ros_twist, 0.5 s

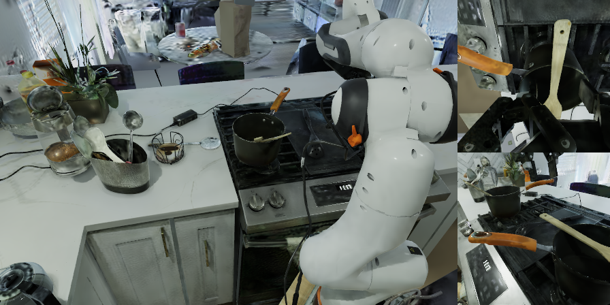R 217 -586 265, -23 -24 -94, 74 -67 0, 49. Camera 8 440 758, 49 -61 -63, -78 -62 0

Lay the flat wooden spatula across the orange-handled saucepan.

finished: true
